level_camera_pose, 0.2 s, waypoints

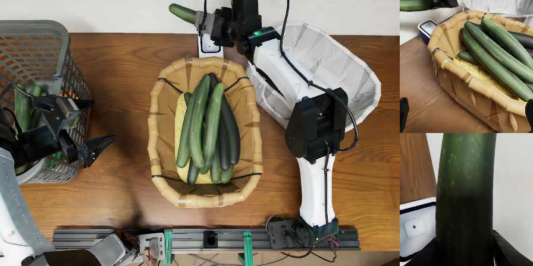R 53 594 575, -42 53 74, 17 -75 64, 36. L -209 483 195, 72 41 56, 61 0 -79, 96. Camera 789, 1 94 33, 100 -2 0
R513648394458553574517425564036 L448621299572541556561500421096

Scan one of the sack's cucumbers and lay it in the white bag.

R511658401456554572513425565000 L448621299572541556562500421096
